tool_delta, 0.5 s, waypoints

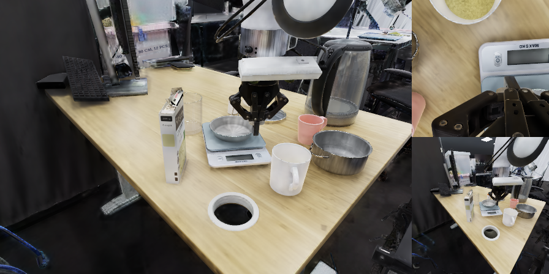R 109 267 501, 0 100 2, -100 0 -4, 0. Camera 347, -1 49 87, 100 2 0

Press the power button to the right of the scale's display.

R511495428500502498579
